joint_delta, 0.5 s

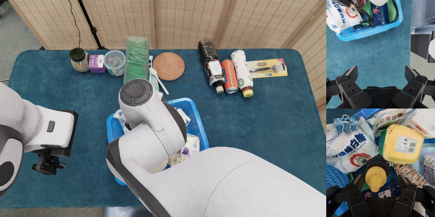R joints 24 6 12 -135 -3 141 6, 412 46 143, 0 -1 -100, -22 -97 1, 63. L joints 1 -41 0 -154 -1 113 45, 325 250 300, -1 -1 -100, -100 0 1, 85. Camera 226 -16 842, 38 2 -93, 5 -100 0

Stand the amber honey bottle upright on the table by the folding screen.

R499527501513505517496446
